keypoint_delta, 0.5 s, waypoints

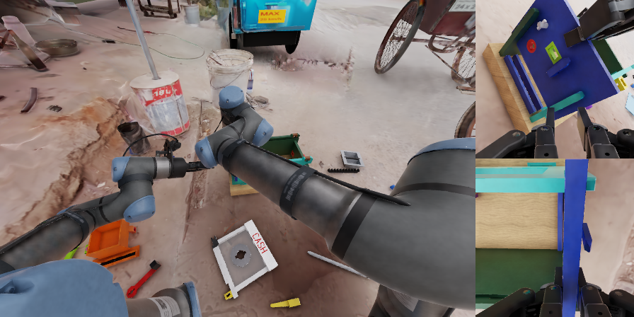R -34 538 541, -3 96 27, -99 1 -12, 14. L -132 534 432, 73 52 44, 67 -64 -37, 24. Camera 750, -2 75 66, 100 3 0

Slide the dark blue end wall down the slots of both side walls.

R500522500486500498513500502 L500500500
